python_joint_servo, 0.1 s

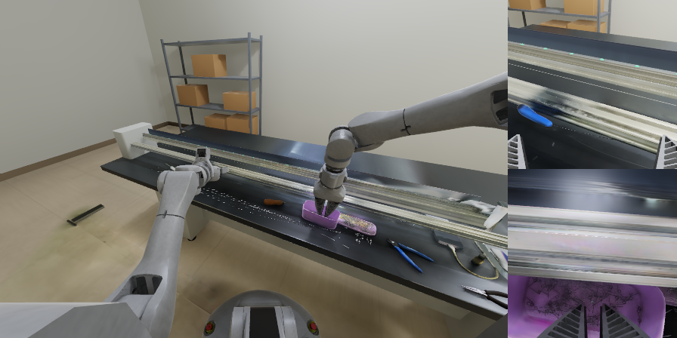R joints 23 -44 -132 -91 169 -18 -54, 318 -247 47, 18 -8 -98, -39 -92 1, 12. L joints 67 -1 1 -103 1 55 0, 519 213 139, 91 -1 -42, -2 -100 0, 119. Base. Camera -235 26 574, 87 0 -50, 0 -100 -1
right.servo_j([0.407, -0.760, -2.307, -1.597, 2.956, -0.306, -0.949])
right.gripper.move(0.012)
left.servo_j([1.174, -0.020, 0.018, -1.797, 0.018, 0.961, -0.001])
left.gripper.move(0.119)
base.move(0.000, 0.000, 0.000)

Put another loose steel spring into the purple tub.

right.servo_j([0.484, -0.831, -2.321, -1.689, 2.962, -0.306, -0.994])
right.gripper.move(0.013)
